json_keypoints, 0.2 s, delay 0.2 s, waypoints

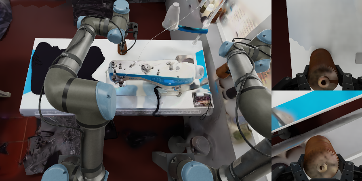R 595 -644 77, 0 0 -100, 94 -34 0, 71. L 751 41 76, 0 0 -100, -100 -1 0, 57. Camera 148 3 962, 31 -5 -95, -1 -100 5
{"right": {"points": [594.8, -643.7, 197.0, 552.1, -628.1, 76.9, 638.0, -659.3, 77.1]}, "left": {"points": [750.6, 40.6, 196.1, 712.0, 40.3, 76.1, 789.2, 40.9, 76.1]}}

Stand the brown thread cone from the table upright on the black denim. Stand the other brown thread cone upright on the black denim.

{"right": {"points": [585.8, -633.9, 287.0, 556.3, -625.7, 167.2, 613.9, -641.5, 166.8]}, "left": {"points": [751.6, 80.5, 256.1, 727.7, 80.5, 136.2, 774.3, 80.8, 136.0]}}
